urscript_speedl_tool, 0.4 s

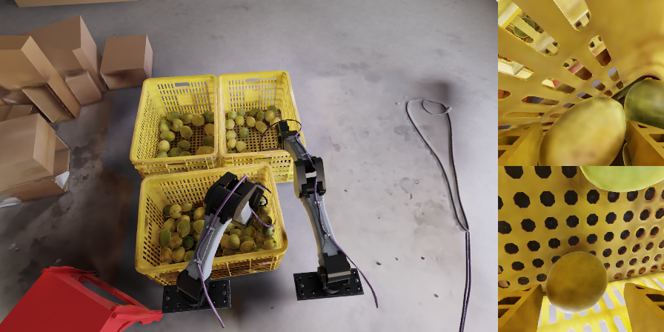R 150 1096 732, 3 97 23, -8 -23 97, 65. L -23 1072 527, -3 67 74, 84 42 -35, 63. Camera 1158, -1 84 54, 100 1 0

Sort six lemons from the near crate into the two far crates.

speedl(in_tool([0.014, 0.050, -0.092, -0.13, 0.03, 0.01]), a=5) # right
rq_move(75) # right
speedl(in_tool([0.014, -0.004, -0.016, 0.00, 0.06, 0.00]), a=5) # left
rq_move(149) # left
